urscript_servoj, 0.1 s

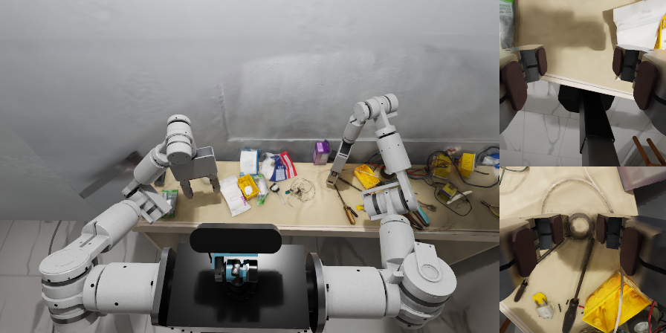R joints 161 -77 55 54 -138 113 -46, 567 -383 30, 1 0 -100, 90 -43 1, 56. L joints -140 -99 138 -108 -49 138 -96, 433 185 129, 0 0 -100, 21 -98 0, 99. Camera -114 -38 1245, 51 3 -86, 2 -100 -2
servoj([2.8161, -1.3370, 0.9514, 0.9359, -2.4101, 1.9792, -0.8101]) # right
rq_move(113) # right
servoj([-2.4362, -1.7261, 2.4159, -1.8823, -0.8585, 2.4060, -1.6668]) # left
rq_move(7) # left

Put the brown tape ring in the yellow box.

servoj([2.7870, -1.3601, 1.0055, 0.9312, -2.4749, 1.9831, -0.8342]) # right
servoj([-2.4396, -1.7238, 2.4152, -1.8805, -0.8577, 2.4076, -1.6658]) # left
rq_move(8) # left
